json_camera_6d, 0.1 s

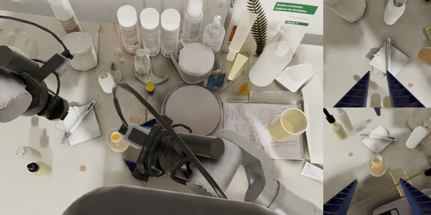R -67 88 808, -65 -6 76, 39 -88 26, 90. L -256 -3 824, 13 9 99, 83 53 -16, 35. Camera 889, 0 -29 -96
{"right": {"position": [-0.067, 0.088, 0.808], "rotation": [-0.652, -0.467, -0.598, 0.389, -0.882, 0.265], "gripper": 0.090}, "left": {"position": [-0.256, -0.003, 0.824], "rotation": [0.534, -0.845, 0.005, 0.835, 0.526, -0.161], "gripper": 0.035}}

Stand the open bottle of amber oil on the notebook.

{"right": {"position": [-0.074, 0.088, 0.816], "rotation": [-0.652, -0.467, -0.597, 0.389, -0.882, 0.265], "gripper": 0.090}, "left": {"position": [-0.255, -0.003, 0.824], "rotation": [0.534, -0.845, 0.006, 0.835, 0.526, -0.160], "gripper": 0.035}}
